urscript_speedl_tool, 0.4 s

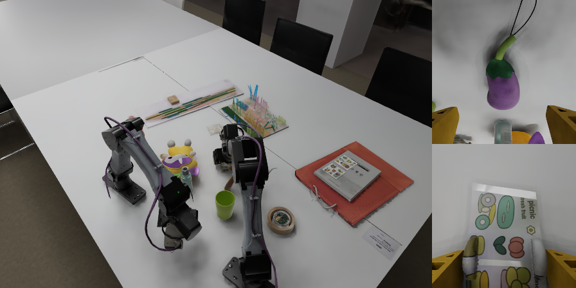R 46 937 903, -12 82 56, 98 1 19, 66. L -125 888 551, 1 95 31, -100 0 3, 75. Camera 956, 0 69 73, 100 0 0

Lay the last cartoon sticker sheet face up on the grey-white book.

speedl(in_tool([-0.018, -0.004, -0.024, 0.01, -0.11, 0.00]), a=5) # right
rq_move(95) # right
speedl(in_tool([0.000, 0.000, 0.000, 0.00, 0.00, 0.00]), a=5) # left
rq_move(53) # left
